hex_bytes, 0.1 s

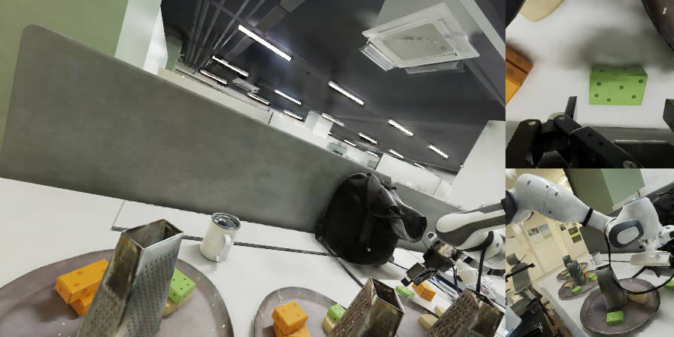R 743 300 664, -9 97 20, -90 0 -43, 86. Camera 346, 6 16 99, 93 -36 0

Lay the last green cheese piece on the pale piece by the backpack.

8138048428008008000C3
